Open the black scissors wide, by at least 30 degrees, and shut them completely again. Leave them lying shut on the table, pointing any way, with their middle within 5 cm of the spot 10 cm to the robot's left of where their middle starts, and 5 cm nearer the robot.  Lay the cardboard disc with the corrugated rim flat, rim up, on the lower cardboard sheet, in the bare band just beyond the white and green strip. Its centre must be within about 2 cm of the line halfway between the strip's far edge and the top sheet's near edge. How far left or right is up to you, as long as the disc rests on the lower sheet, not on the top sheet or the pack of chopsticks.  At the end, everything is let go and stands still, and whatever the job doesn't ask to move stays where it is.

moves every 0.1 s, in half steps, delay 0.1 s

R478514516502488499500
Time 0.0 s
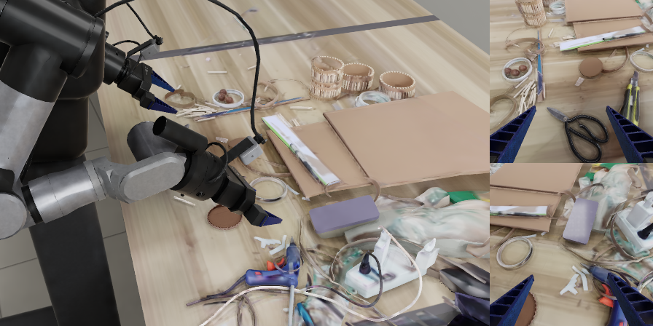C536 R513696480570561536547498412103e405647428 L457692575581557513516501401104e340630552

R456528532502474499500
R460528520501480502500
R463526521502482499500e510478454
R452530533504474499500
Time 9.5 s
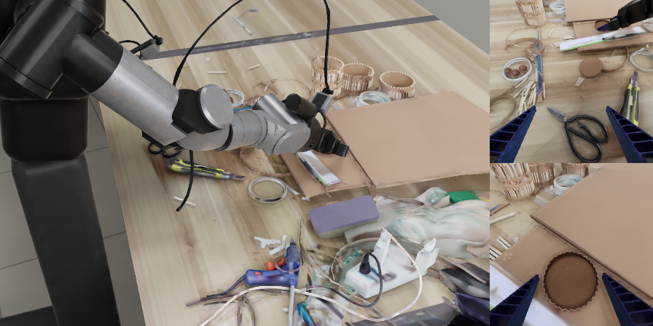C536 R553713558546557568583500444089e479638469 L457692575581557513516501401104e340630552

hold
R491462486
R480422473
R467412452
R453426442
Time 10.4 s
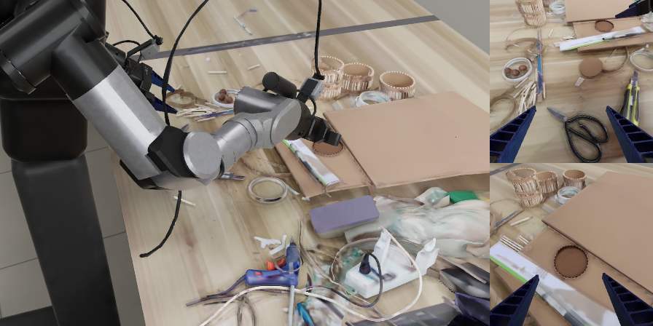C536 R546698547546557568583500444089e474644448 L457692575581557513516501401104e340630552

hold
L499508503497498516460
L498516507492494532460
L506506511493492534460
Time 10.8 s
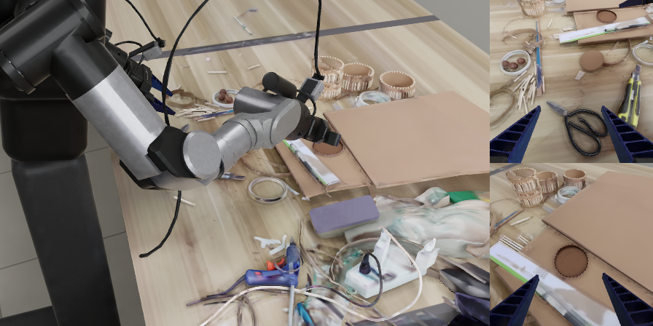C536 R545698547546557568583500444089e474644448 L456695576573568513518499402070e344634554

L506506511493494534469e562564553
L508508510492494532481e572564577
L508508512494496534494
L507510508493496534500
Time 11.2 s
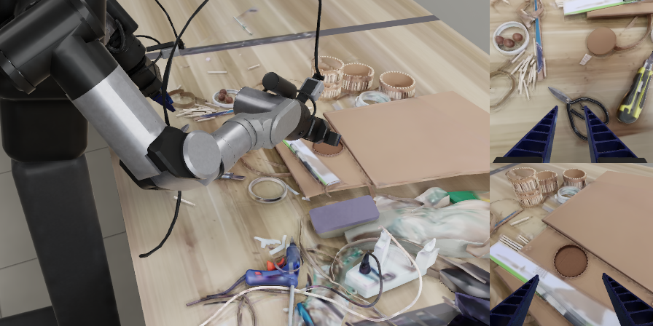C536 R546698547546557568583500444089e474644448 L455698577551585511523499403039e359647563

L507512508493494534500
L504514505490488533500e600530565
L503514501489484531500e592516566
L498516501493482528500
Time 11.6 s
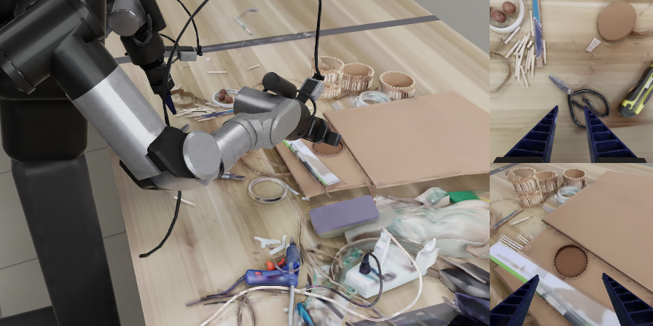C536 R546698547546557568583500444089e474644448 L455701578527596507532498405039e378653575

L499516490491476524500
L495516485492470520500e546464605
L492516488496468514500e534474562
L492516477494466508500
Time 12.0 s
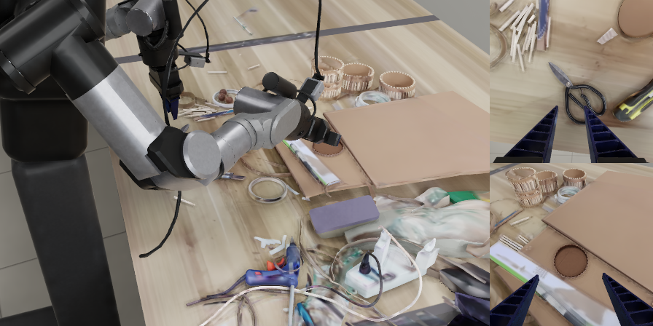C536 R546698547546557568583500444089e474644448 L454705575512599505553498415039e388651589

L492514477494464506500
L492514475494464506500e514496510
L490514476496464508500e513494513
L496508487499480504500
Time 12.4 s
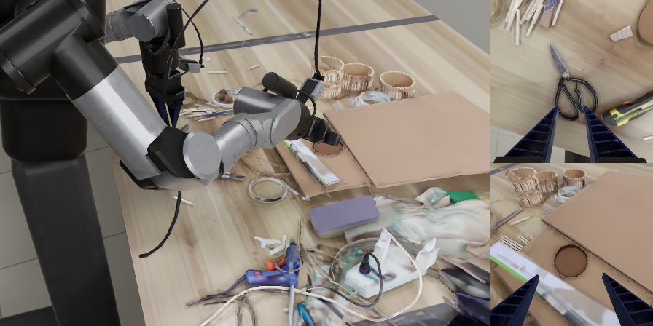C536 R546698547546557568583500444089e474644448 L452708570506600504575498434039e391650590

L496508487497484503500
L495508485495478504500e504496507
L491510486497478505500e508492516
L498504494501490502500
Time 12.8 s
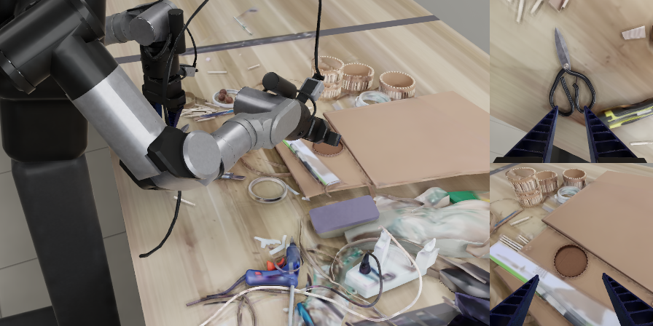C536 R546698547546557568583500444089e474644448 L451709568503600502583499445039e392650591

L497504492498492501500
L497504492496486501500e506490519
L496506489497484503500e510486524
L498506494499486503500
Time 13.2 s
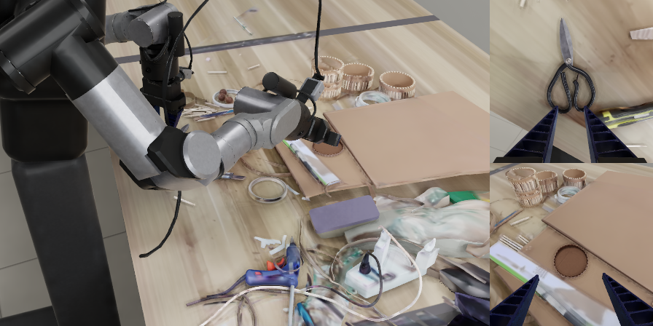C536 R546698547546557568583500444089e474644448 L450710566502600501588499453039e393649593

L497506491499486503500
L497504492499492503500e505494509
Le505490515
hold
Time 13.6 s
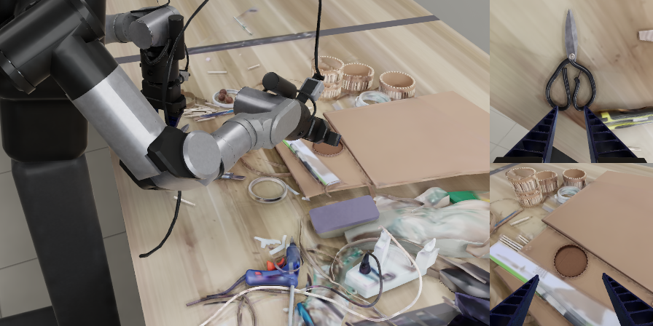C536 R546698547546557568583500444089e474644448 L450711565500600500591500458039e394648595

hold
hold
L501516504
L503528503
L499530504
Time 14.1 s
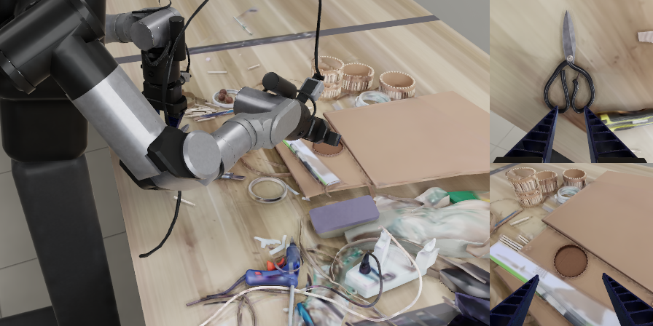C536 R546698547546557568583500444089e474644448 L451713565501600500591500458039e395647596

L499524503e508484523
L498518501500502500500e511480528
L499514504
L500514500
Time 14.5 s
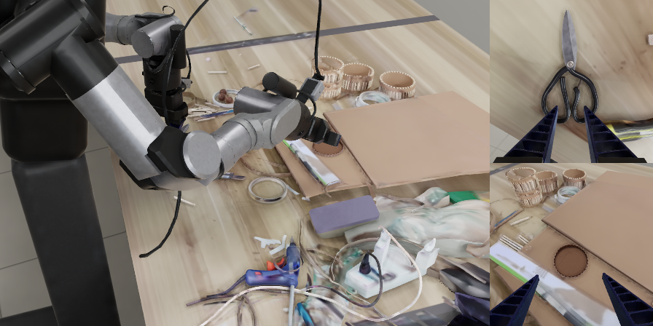C536 R546698547546557568583500444089e474644448 L450717565501600500590499457039e395645599

L501512502
L500512500e508490512
L499512498e509488514
L499508503
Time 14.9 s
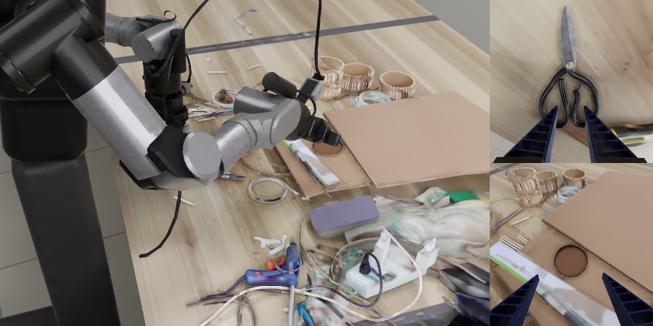C536 R546698547546557568583500444089e474644448 L451720565501600500590499457039e396644600

hold
hold
hold
hold
L500500500500500500540
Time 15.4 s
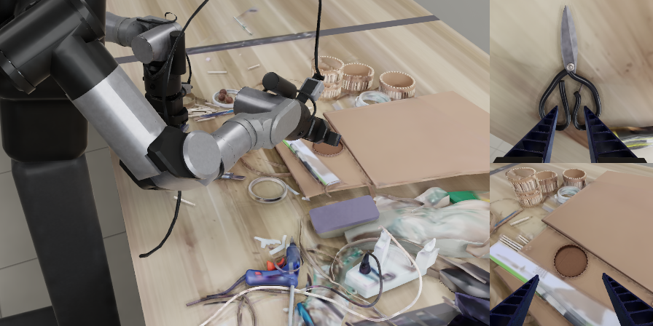C536 R546698547546557568583500444089e474644448 L450720565500600500590500457039e396644600

L500500500500500500540
L500500500500500500540
L500500500500500500531
L500500500500500500518
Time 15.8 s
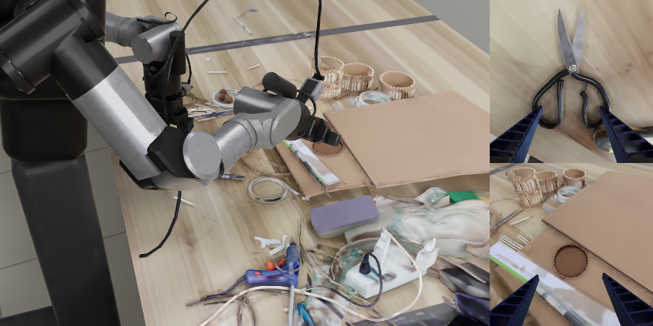C536 R546698547546557568583500444089e474644448 L450720565500600500590500457097e396644600

L500500500500500500507
hold
hold
hold
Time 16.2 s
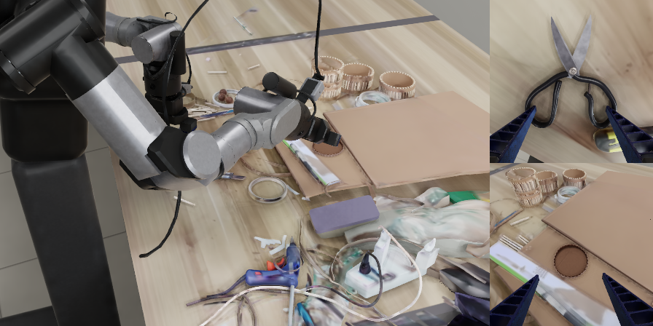C536 R546698547546557568583500444089e474644448 L450720565500600500590500457103e396644600

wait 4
L500500500500500500460
L500500500500500500460
L500500500500500500460
L500500500500500500460
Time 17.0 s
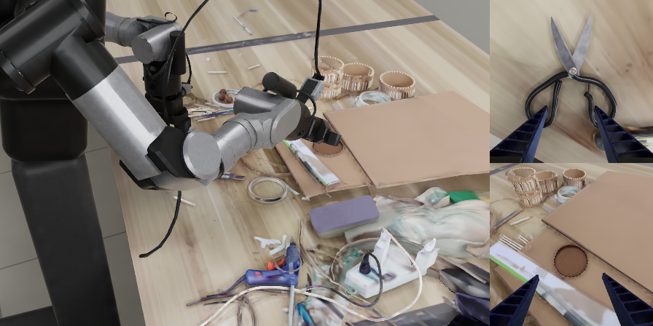C536 R546698547546557568583500444089e474644448 L450720565500600500590500457057e396644600

L500500500500500500460
L500500500500500500460
L500500500500500500475
L500500500500500500480
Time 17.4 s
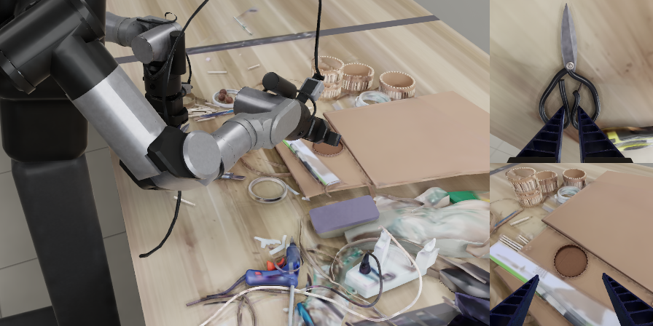C536 R546698547546557568583500444089e474644448 L450720565500600500590500457021e396644601

L500500500500500500480
L500500500500500500480
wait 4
L485478511
L472456522
L456468534
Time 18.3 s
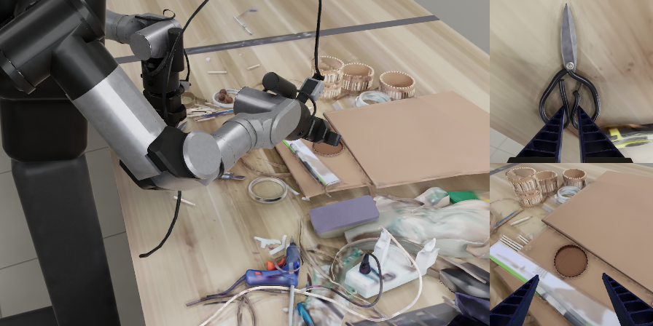C536 R546698547546557568583500444089e474644448 L447716568500600500590500457021e393641603

L448490539
L448500534e453458531
L454500532e458458527
L457500529
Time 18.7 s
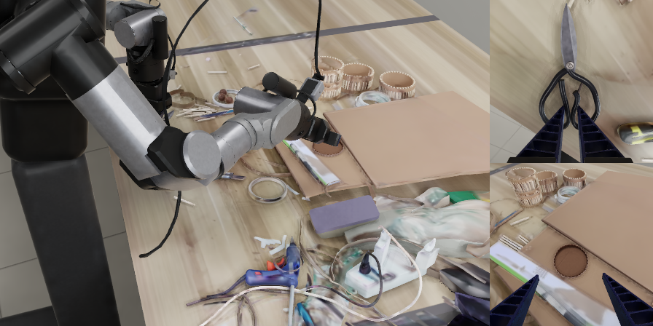C536 R546698547546557568583500444089e474644448 L438715575501600500590499457021e384634609

L460500526
L469498521
L483498512
L489508506
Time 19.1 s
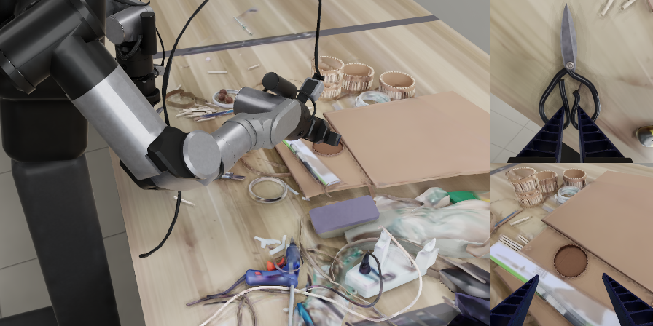C536 R546698547546557568583500444089e474644448 L431715580500600500590500457021e378628611

L491516505
L488516508
L490514508
L492512507
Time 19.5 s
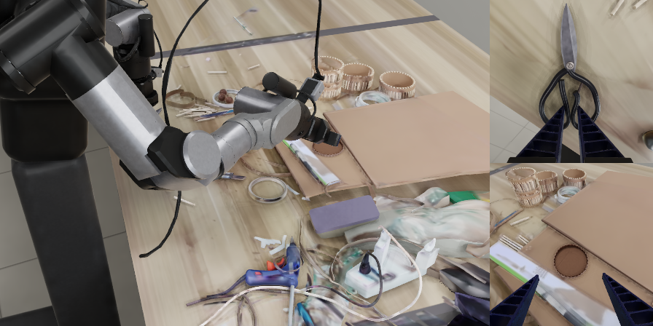C536 R546698547546557568583500444089e474644448 L430718581501600500590499457021e376627611

L491510505
L493510504
L493510504
L493508504
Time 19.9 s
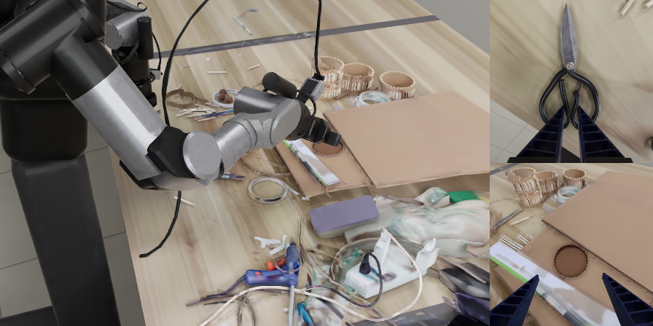C536 R546698547546557568583500444089e474644448 L429720582501600500590499457021e375627611

L496504501
hold
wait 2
L500500500500500500515
L500500500500500500515
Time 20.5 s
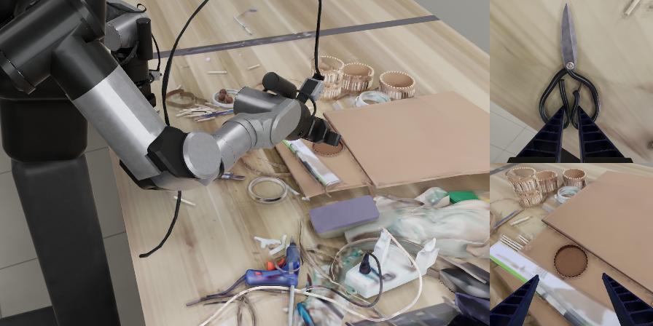C536 R546698547546557568583500444089e474644448 L428720582500600500590500457022e375627611

L500500500500500500512
hold
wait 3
L503468501
L506436504
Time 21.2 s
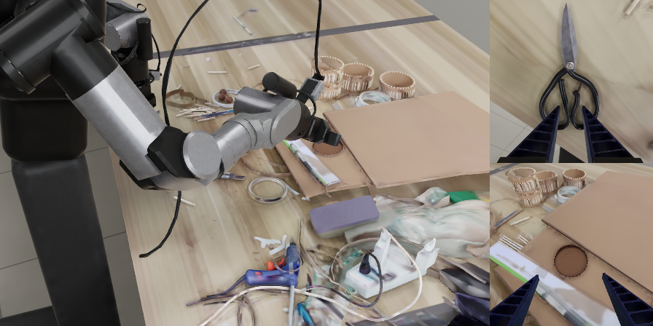C536 R546698547546557568583500444089e474644448 L428718582500600500590500457034e376626612

L537420517501500497536
L564416527501502497536
L551448521501502497522
L520484510
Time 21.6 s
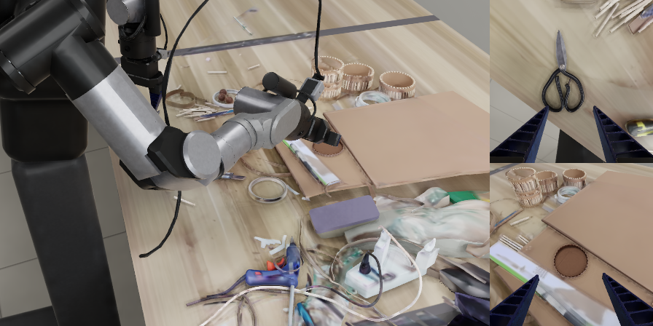C536 R546698547546557568583500444089e474644448 L437704586501600500590499457070e380622616

hold
hold
hold
hold
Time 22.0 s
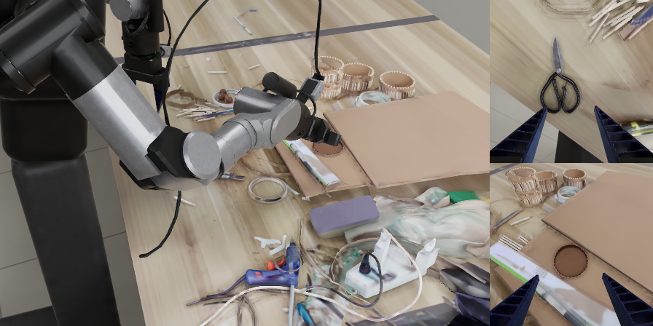C536 R546698547546557568583500444089e474644448 L436704586500600500590500457070e381621617

hold
hold
hold
hold
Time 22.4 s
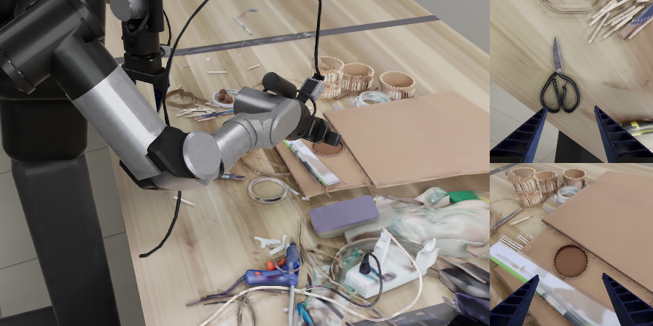C536 R546698547546557568583500444089e474644448 L436704586500600500590500457070e381621617

hold
hold
hold
hold
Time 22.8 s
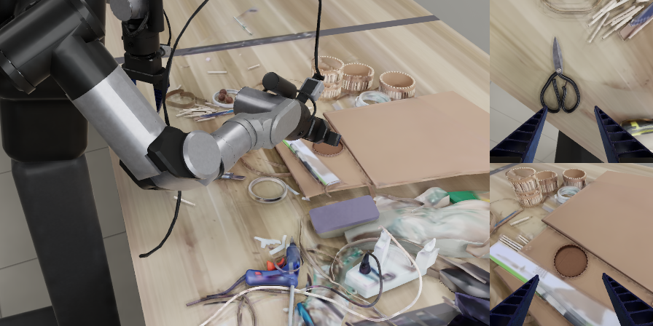C536 R546698547546557568583500444089e474644448 L436704586500600500590500457070e381621617

hold
hold
hold
hold
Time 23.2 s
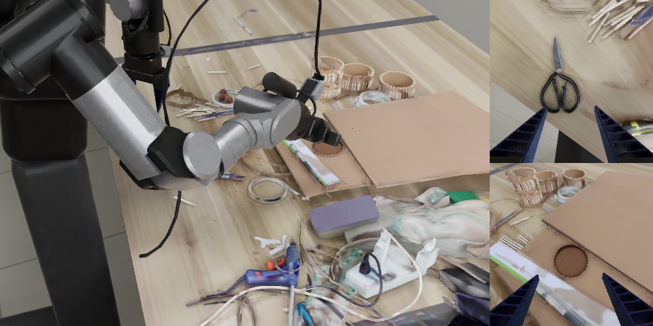C536 R546698547546557568583500444089e474644448 L436704586500600500590500457070e381621617

done
